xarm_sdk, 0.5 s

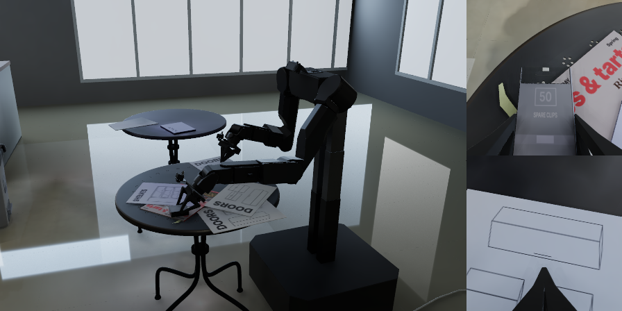R 366 -186 43, 59 27 -76, 42 -91 0, 0. L 667 223 37, 72 0 -70, 0 -100 0, 53. Camera 983 1690 791, -32 -88 -34, -94 34 0
right.set_servo_cartesian([365.7, -186.2, 42.7, 180.0, -40.2, 24.7])
right.set_gripper_position(0)
left.set_servo_cartesian([667.3, 223.0, 37.2, 180.0, -45.8, -0.1])
left.set_gripper_position(452)

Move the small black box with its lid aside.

right.set_servo_cartesian([374.0, -185.6, 58.2, 179.8, -42.7, 24.6])
left.set_servo_cartesian([665.8, 225.5, 24.0, 180.1, -44.9, 0.0])
left.set_gripper_position(576)
